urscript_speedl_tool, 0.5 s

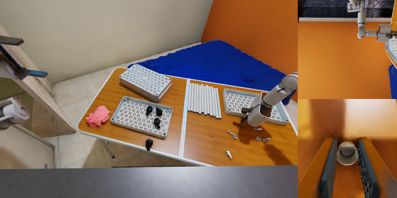R 532 650 358, -1 100 1, 54 0 84, 17. L -330 206 312, 98 1 -20, -1 100 0, 94. Base. Camera 668, 0 77 63, 100 0 0

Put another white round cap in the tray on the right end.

speedl(in_tool([-0.002, -0.002, -0.111, 0.01, -0.01, 0.00]), a=5) # right
rq_move(254) # right
speedl(in_tool([0.000, 0.000, 0.000, 0.00, 0.00, 0.00]), a=5) # left
rq_move(0) # left
set_base([0.000, 0.000, 0.000])
